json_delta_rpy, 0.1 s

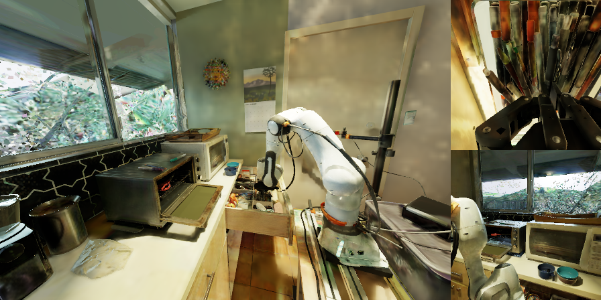R 367 -433 -143, 5 -33 -94, 99 12 1, 11. Camera 239 658 480, 36 -91 -23, -93 -36 -5

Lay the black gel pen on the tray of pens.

{"arm": {"grip": 0.00}}
